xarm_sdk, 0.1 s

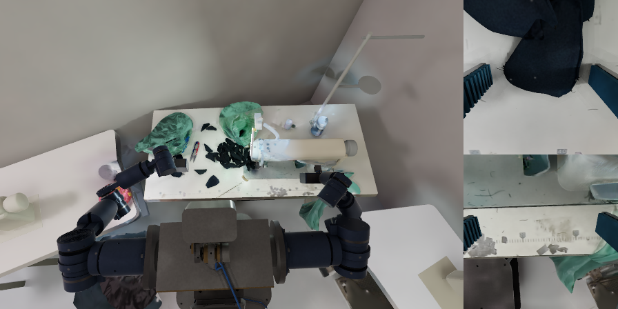R 314 -429 136, 32 1 -95, -2 -100 -2, 92. L 392 229 16, 1 0 -100, -2 -100 0, 77. Camera 1 -37 1238, 37 -2 -93, -4 -100 1
right.set_servo_cartesian([313.7, -429.3, 135.5, -178.7, -18.5, -1.6])
right.set_gripper_position(847)
left.set_servo_cartesian([392.4, 228.5, 16.2, -179.9, -0.5, -1.2])
left.set_gripper_position(708)

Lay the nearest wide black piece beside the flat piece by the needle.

right.set_servo_cartesian([313.5, -429.3, 135.3, -178.7, -18.5, -1.6])
right.set_gripper_position(846)
left.set_servo_cartesian([391.0, 228.5, 13.1, -180.0, -0.2, -1.0])
left.set_gripper_position(691)
